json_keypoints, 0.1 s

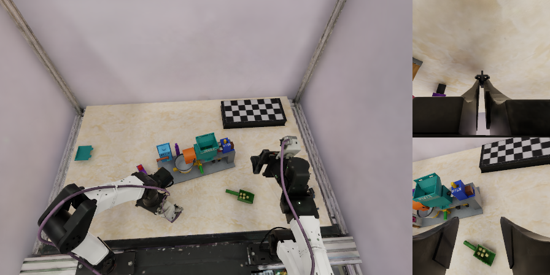R 282 -271 226, 94 20 -29, 11 -95 -30, 70. L 216 181 30, 6 8 -99, -87 49 -1, 9. Camera -131 -43 983, 56 -3 -83, -6 -100 0
{"right": {"points": [170.2, -294.9, 260.7, 277.7, -228.6, 238.9, 287.2, -314.3, 212.2]}, "left": {"points": [208.5, 171.0, 149.1, 203.4, 188.4, 29.6, 228.8, 174.0, 30.0]}}

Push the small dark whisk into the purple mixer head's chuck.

{"right": {"points": [170.2, -294.9, 260.7, 277.8, -228.4, 239.0, 287.3, -314.5, 212.2]}, "left": {"points": [203.1, 175.6, 136.2, 200.1, 192.1, 17.0, 217.5, 182.2, 16.9]}}
